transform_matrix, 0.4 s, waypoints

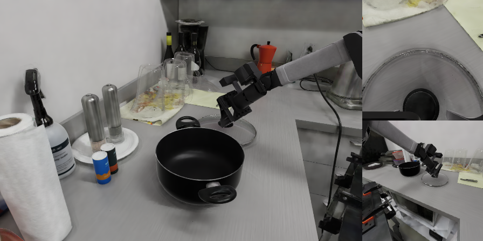R 523 -273 45, 61 -31 -73, -46 -89 -1, 74. Camera 451 533 475, 28 -83 -48, -95 -33 1
matrix: 0.643 -0.463 0.610 0.523 -0.341 -0.886 -0.313 -0.273 0.686 -0.007 -0.728 0.045; gripper: 0.074

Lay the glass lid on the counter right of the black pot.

matrix: 0.633 -0.462 0.621 0.499 -0.334 -0.887 -0.320 -0.261 0.698 -0.005 -0.716 0.122
